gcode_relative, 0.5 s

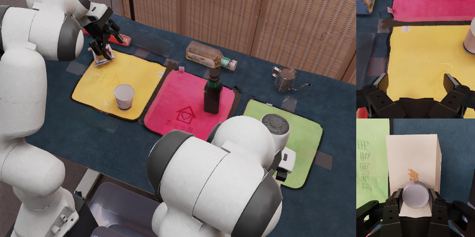R 312 -314 91, 0 1 -100, -100 -6 0, 37. L 612 330 106, 2 -55 -83, -100 1 -2, 85. Camera -244 -294 1226, 50 21 -84, 39 -92 0

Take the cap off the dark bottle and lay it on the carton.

T1 G91 G1 X0.3 Y0.6 Z0.1 A0.0 B0.0 C0.0 S0.0
T2 G91 G1 X8.0 Y54.7 Z-0.7 A6.7 B0.0 C-0.7 S84.8
